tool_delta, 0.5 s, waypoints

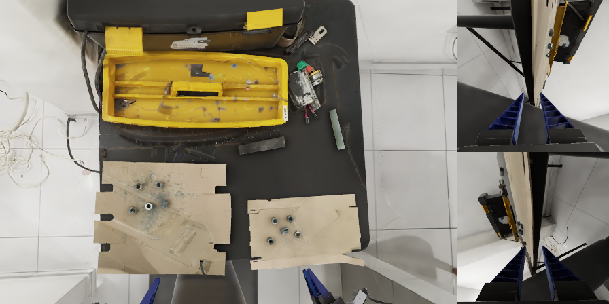R 308 843 -288, -36 37 86, 3 92 -38, 37. L -117 847 -300, 37 29 88, 0 -95 31, 37. Camera 851, 9 99 6, 100 -9 0

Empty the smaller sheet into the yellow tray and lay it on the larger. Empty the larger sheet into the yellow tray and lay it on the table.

R502501500501500500499 L500500500500500500499
